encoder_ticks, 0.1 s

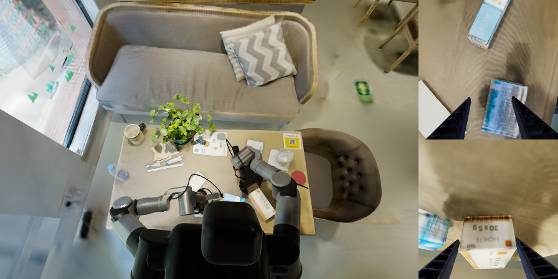R joints -73 -30 85 -55 -88 92 -79, 296 -221 48, -41 -26 -87, 54 -84 0, 78. L joints -35 47 -60 -131 41 73 86, 217 35 92, 9 -40 -91, -97 -23 0, 59. Camera 69 32 1355, 38 1 -92, 3 -100 0
1221,1711,3020,1418,1049,3092,1145,78,1653,2585,1363,561,2514,2878,3024,59

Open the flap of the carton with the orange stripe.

1221,1710,3020,1418,1049,3092,1145,71,1653,2585,1363,561,2514,2878,3024,60
